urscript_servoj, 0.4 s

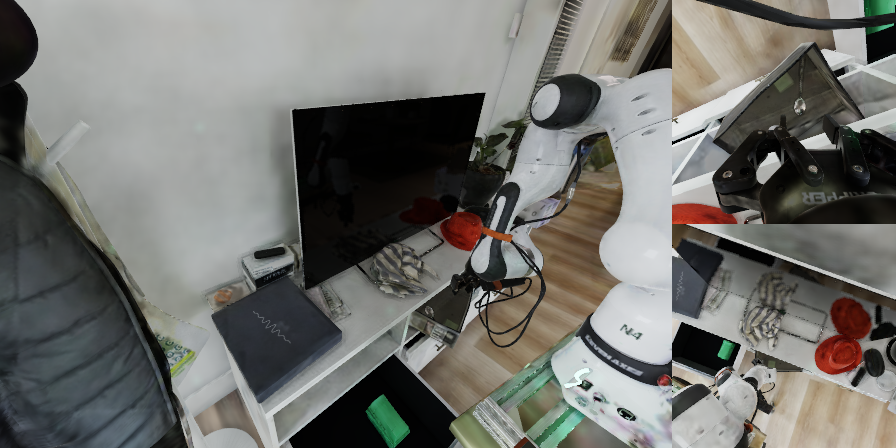R joints -25 45 4 -149 -6 205 -3, 381 -122 509, 18 1 -98, 23 97 5, 51. Camera -28 632 1222, 75 -41 -52, -47 -88 2
servoj([-0.4410, 0.7769, 0.0661, -2.5991, -0.0968, 3.5731, -0.0533])
rq_move(105)

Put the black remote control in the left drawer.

servoj([-0.5042, 0.5529, 0.0332, -2.6813, -0.1335, 3.4466, -0.0893])
rq_move(101)
